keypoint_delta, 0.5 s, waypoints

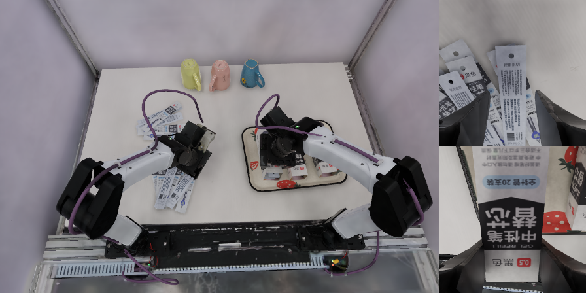R 160 806 344, -11 97 24, 99 10 1, 54. L -112 861 355, 16 94 30, 84 3 -53, 50. Camera 907, -1 89 46, 100 1 0

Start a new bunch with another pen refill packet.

R512558495524486552502470565 L500504497497503498489500502
